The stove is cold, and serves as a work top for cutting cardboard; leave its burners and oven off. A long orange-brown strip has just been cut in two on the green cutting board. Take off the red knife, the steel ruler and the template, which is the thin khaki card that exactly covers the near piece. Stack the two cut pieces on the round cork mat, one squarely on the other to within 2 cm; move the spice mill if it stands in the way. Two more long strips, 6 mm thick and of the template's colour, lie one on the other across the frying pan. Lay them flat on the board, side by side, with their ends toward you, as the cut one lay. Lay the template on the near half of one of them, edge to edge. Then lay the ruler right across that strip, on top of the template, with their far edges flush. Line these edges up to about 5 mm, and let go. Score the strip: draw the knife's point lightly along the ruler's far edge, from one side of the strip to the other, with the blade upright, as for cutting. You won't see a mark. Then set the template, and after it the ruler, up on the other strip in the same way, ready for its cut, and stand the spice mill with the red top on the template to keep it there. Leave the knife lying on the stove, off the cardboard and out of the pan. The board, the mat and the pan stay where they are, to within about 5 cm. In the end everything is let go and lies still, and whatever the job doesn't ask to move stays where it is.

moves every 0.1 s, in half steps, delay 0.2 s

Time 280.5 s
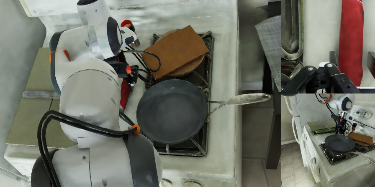C557 R417723384496598478401500516046e438627283

R494360488
R470370484
R445388479493500502500
R418430478495496503500
R401464478495496503500
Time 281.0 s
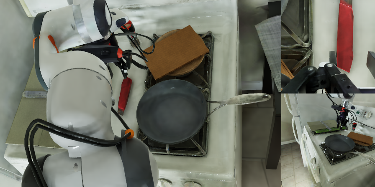C557 R416700384497598480401501515046e437623280

R414488480493498502500
R424498481495488503500
R432502482496480505500
R442504487499466504500
R449508490501458506500
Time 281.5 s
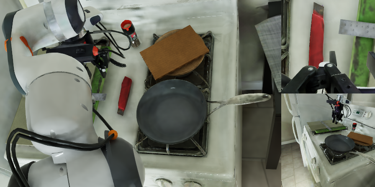C557 R400696381498598480400499505046e432622279

R455512495503452505500
R458514498505448504500
R459516501508448503500
R457516499508448503500
R456516498508448503500
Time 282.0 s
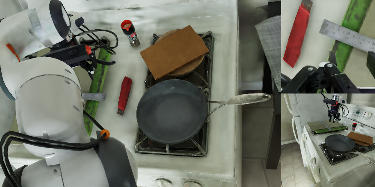C557 R392696380500598482403496477046e429622279

R457514497508446503500
R457512497508446503500
R460512496508446503500
R460510496509446505500
R461510495509446505500
